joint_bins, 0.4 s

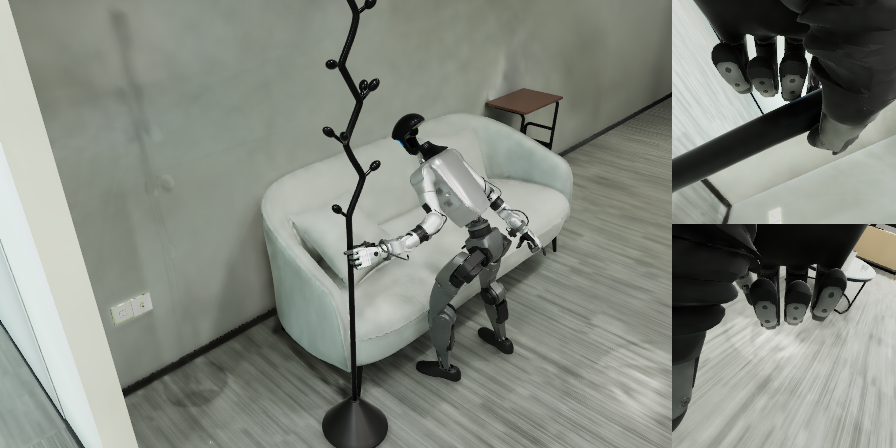R joints 5 -11 -12 88 62 3 0, -364 -214 574, 17 -2 -99, 99 3 17, 91, tips -27 -51 133, -35 -166 122, -3 -86 83, 11 -90 81, 23 -97 75. L joints -6 28 61 24 -27 -13 -4, 103 522 850, 100 -4 -1, 4 100 0, 11, tips 6 87 131, 7 113 133, 9 90 84, 21 93 81, 32 98 73. Camera -759 1975 1915, 46 -74 -49, -86 -51 -3

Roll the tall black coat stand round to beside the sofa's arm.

128 128 128 128 128 128 128 255 128 128 128 128 128 128 128 128 128 128 128 128 128 128 128 113 149 134 185 128 104 108 0 128 128 128 128 128 128 128 128 128 128 128 128 128 128 128
